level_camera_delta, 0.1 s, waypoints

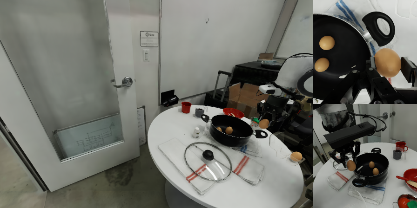R 599 397 560, 0 100 2, 43 2 -90, 40. Camera 602, 1 47 88, 100 -2 0

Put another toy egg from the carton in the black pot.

R449512534497500500460
